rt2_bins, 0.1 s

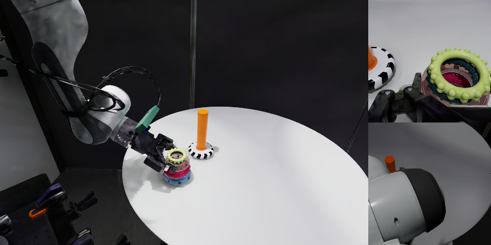R 528 -114 70, 51 -70 -50, -81 -59 0, 86. Camera 185 -493 500, 61 63 -48, 71 -70 -1

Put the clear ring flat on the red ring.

0 128 128 128 128 128 128 122
